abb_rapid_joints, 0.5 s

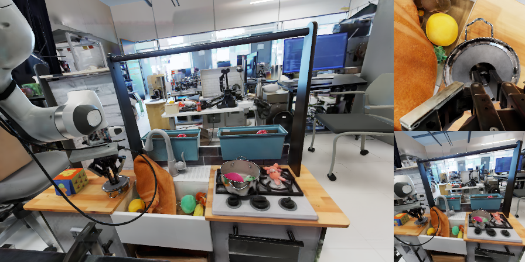R joints 1 57 7 -95 -13 153 -10, 643 81 57, 0 -1 -100, -43 90 -1, 18. Camera 190 -370 423, 92 19 -35, 16 -98 -11
MoveAbsJ [0.7,56.9,6.7,-95.3,-13.1,152.7,-9.5], vmax, fine, tool0;
g_MoveTo 17.7;

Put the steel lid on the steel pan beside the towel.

MoveAbsJ [0.2,57.7,7.0,-94.0,-13.0,152.4,-11.6], vmax, fine, tool0;
g_MoveTo 0.2;
